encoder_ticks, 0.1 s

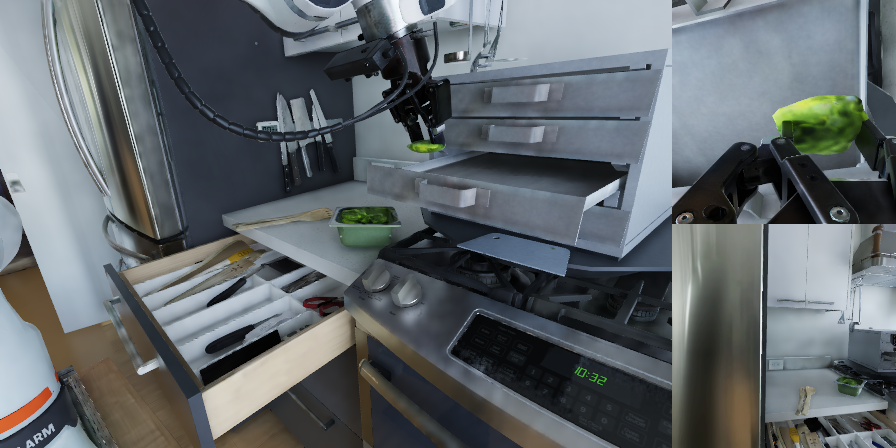R joints -17 -7 -2 -118 0 132 3, 581 -199 266, 32 -13 -94, 37 93 -1, 50. Camera 60 -500 339, 66 67 -33, 69 -72 -7
1854,1965,2026,710,2044,3554,2077,50

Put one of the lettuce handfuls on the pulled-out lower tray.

1847,1990,2011,699,2059,3604,2040,50
